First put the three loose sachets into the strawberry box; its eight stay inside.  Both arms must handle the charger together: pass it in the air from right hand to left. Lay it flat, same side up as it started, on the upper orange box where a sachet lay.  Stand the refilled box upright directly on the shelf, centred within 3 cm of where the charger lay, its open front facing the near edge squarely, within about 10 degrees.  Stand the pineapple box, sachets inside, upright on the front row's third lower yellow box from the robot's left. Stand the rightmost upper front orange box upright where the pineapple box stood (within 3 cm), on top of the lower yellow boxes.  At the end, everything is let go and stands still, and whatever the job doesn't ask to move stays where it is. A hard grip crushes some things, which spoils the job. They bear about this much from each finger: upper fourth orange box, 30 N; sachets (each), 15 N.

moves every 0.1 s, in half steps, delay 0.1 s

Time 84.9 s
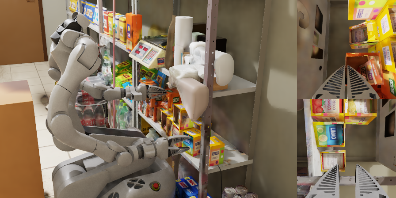C520 R551698634592499540499400500049e403647583 L530671745599500511500600499002e371635760

L520506467500498500500
L515500478
L513504488
L513510494
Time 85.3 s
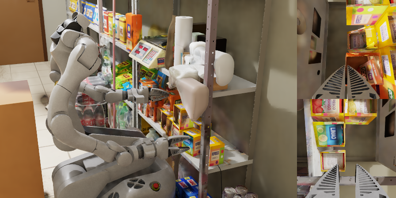C520 R551698634592499540499400500049e403647583 L533673740599501512499600499002e374640757

L513508494
L512504492
L510502491
L508502490
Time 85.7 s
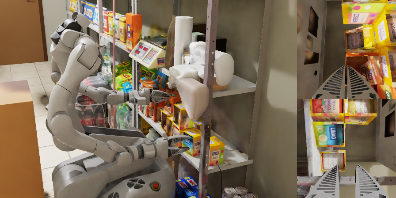C520 R551698634592499540499400500049e403647583 L534676740599501513499600499002e376641756

L506504491
L503506493
L503504493
L501504492
